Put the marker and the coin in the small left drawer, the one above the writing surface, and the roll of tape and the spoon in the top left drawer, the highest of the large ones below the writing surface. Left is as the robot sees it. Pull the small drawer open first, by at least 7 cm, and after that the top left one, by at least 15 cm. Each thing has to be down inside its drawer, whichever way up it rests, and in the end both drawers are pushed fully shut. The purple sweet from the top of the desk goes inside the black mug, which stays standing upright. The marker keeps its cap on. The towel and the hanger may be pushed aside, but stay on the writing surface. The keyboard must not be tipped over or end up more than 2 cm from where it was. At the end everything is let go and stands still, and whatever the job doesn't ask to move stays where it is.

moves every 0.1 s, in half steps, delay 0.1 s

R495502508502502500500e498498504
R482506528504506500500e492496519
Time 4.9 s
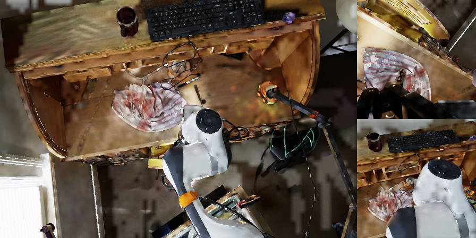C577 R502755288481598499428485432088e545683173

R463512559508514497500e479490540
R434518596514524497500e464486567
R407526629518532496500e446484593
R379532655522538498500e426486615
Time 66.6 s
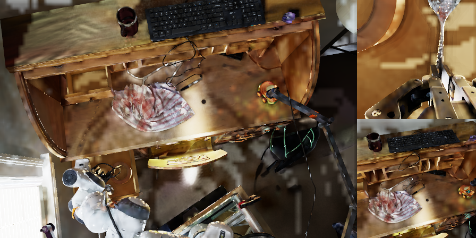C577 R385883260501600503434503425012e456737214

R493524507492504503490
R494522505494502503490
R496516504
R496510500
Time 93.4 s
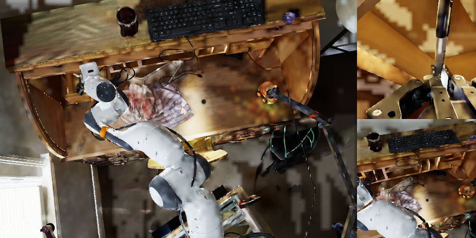C577 R391791367447572544449515415010e501727254

R502498500500502500510
R502496500
R502496500
R502496500
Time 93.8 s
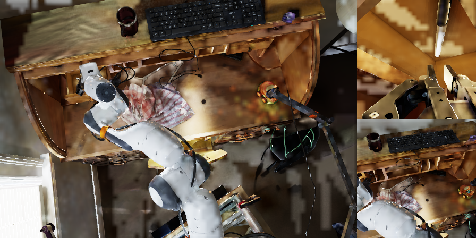C577 R391791367447573544449515415020e501727254

hold
hold
hold
hold
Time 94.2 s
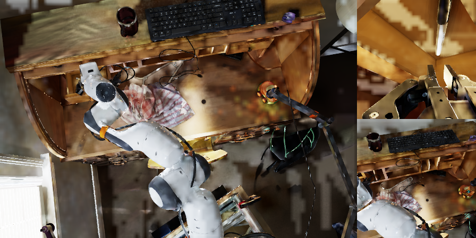C577 R391790367447572545448515416020e501727254

R502496498501504508500
R502488498503508514500
R506480495504514522500
R511476491502520526500
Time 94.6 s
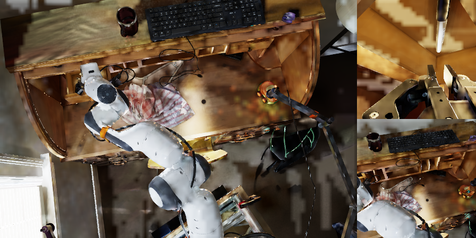C577 R390789368445569547446513417020e501726253

R524474482498528524500
R536472473494532521500
R558462453483546518500
R579454437475558516500
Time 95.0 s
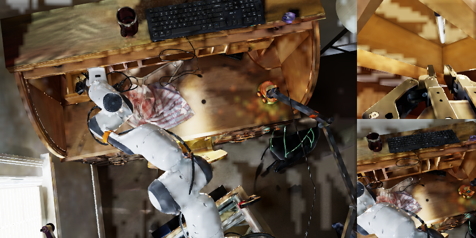C577 R394786368444562555432505426020e500721249

R595446421469570517500
R605442410468576519500
R618454403463576517500
R630476398459572516500
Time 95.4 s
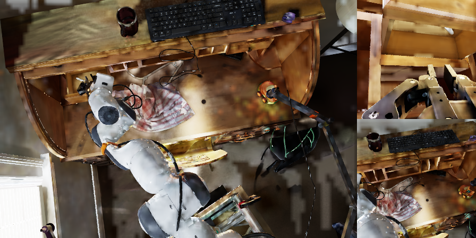C577 R409774361462565566409487460020e497704232

R638512407457558508500
R639540417458542502500
R645572433459524494500
R648592445459510488500
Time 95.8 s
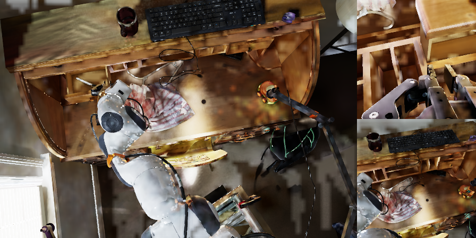C577 R429773353476575562403478489020e501694220

R648604453459500486500
R647604459460494483500
R643600461460490483500
R639596462460488483500
